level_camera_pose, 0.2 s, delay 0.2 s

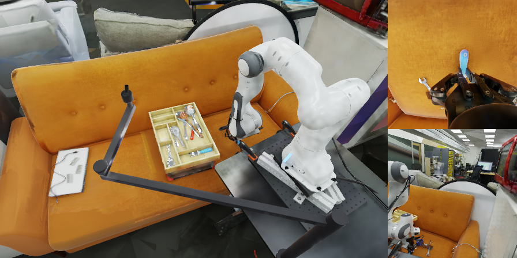R 278 1246 904, 9 100 -1, -93 8 -35, 17. Camera 1265, 0 78 63, 100 0 0
R569811476509600499407508465017

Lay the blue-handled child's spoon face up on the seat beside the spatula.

R570811476509600499407508465003
